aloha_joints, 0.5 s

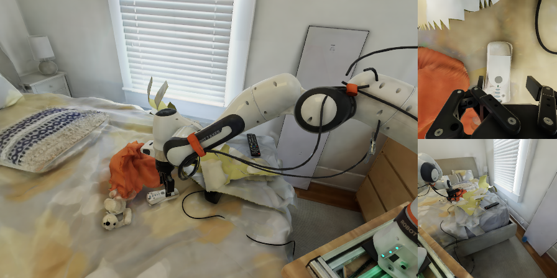R joints 28 75 24 -57 -26 130 -42, 567 533 41, -1 8 -100, -100 -4 0, 74. Camera -68 646 712, 75 -35 -56, -40 -91 4
[0.489, 1.312, 0.423, -0.994, -0.451, 2.267, -0.732, 0.84]

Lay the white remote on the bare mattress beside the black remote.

[0.512, 1.427, 0.434, -0.861, -0.444, 2.284, -0.763, 0.84]
